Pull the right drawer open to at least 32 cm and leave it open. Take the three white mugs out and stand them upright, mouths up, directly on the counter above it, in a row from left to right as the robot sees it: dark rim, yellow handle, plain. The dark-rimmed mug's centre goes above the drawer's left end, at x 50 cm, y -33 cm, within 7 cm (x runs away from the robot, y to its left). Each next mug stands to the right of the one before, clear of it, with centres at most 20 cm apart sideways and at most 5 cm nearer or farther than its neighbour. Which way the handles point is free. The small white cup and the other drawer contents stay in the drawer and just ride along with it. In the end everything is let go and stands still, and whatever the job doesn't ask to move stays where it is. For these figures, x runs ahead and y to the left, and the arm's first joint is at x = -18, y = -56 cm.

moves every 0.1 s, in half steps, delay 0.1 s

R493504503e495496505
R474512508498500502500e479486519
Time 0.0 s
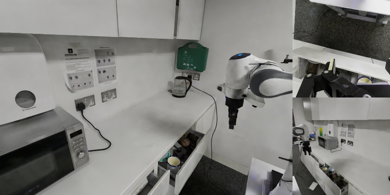C521 R609595406519598511455518412088e698523337

R447528518493502503500e455472539
R414548531489504506500e425458565
R386570541485506508500e392446592
R365594549481510507500e362444616
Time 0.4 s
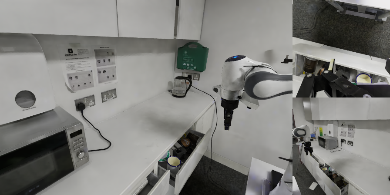C521 R601600409516598509455515412088e691520343

R349618555479514505500e337452634
R345642558477518504500e317466645
R349662559479520503500e306488647
R361676561482522501500e305510641
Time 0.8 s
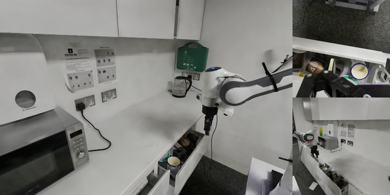C521 R581619417511599500450505414088e671515358

R377680557484522499500e314530628
R397674550488522498500e330544613
R416658543492520499500e354552592
R436628534494518497500e385550571
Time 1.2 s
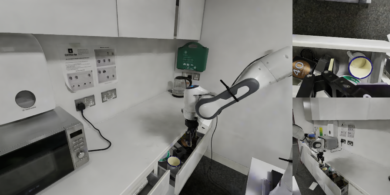C521 R567645424511599492442500418088e649518374

R456588523496514499500e422538546
R469544515498510500500e455524525
R480514509500508500500
R487496504
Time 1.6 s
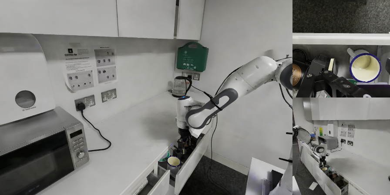C521 R562657427512599490439499421088e638523382

R492492501
R496494499
R500496498
R500496498
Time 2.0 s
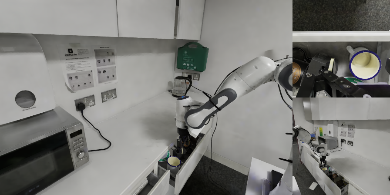C521 R561656427511599491438500422088e637523382

R502496498
R502496498
R502496498
R503498496
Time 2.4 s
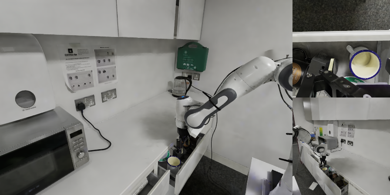C521 R561656427511599491437500422088e637523382

R503498496
R503498496
R502498498
hold
hold
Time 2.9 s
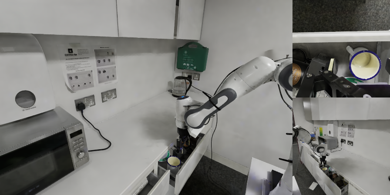C521 R561656427511599490437500422088e637524382

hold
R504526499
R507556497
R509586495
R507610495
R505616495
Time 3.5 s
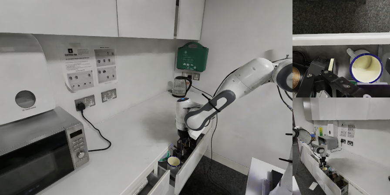C521 R562663426512599490437500422088e634525383

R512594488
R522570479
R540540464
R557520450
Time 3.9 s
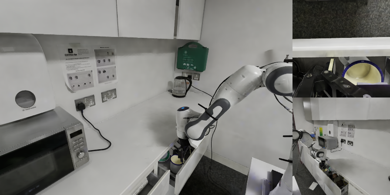C521 R565674424512599490437500422088e630528385

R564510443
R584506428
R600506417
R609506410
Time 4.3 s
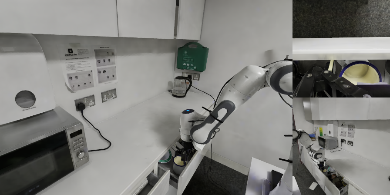C521 R570675420511599491437500422088e633526383

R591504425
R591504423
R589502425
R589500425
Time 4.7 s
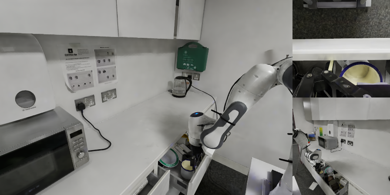C521 R581675411512599490437500422088e639522379

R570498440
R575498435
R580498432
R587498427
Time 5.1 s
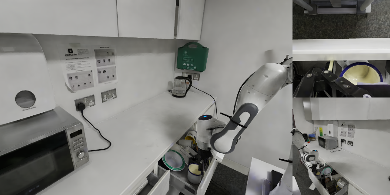C521 R590676404512599490437500422088e645519375

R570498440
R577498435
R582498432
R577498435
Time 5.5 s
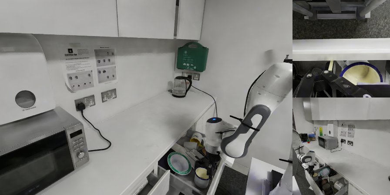C521 R599676396512599490437500422088e651517371

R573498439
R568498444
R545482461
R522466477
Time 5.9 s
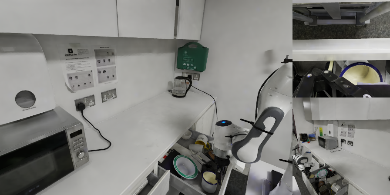C521 R607676389513599489437499422088e657515368

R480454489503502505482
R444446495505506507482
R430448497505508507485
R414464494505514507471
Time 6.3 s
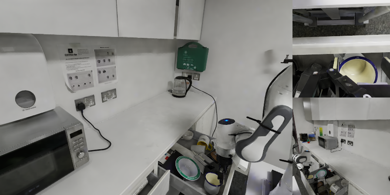C521 R603670389511599490435499424069e661515365

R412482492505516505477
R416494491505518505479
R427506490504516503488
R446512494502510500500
